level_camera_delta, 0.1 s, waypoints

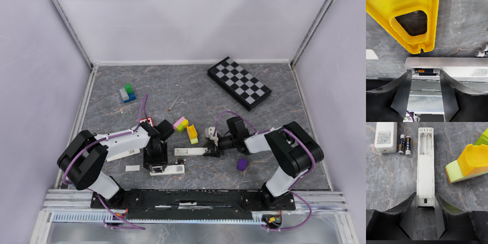R 71 929 372, -90 44 -1, -1 0 100, 29. L -135 922 294, 0 100 -3, 100 1 6, 47. Camera 953, -2 87 49, 100 3 0

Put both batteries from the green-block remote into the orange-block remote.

R500501497498500499489 L500500505503500500499
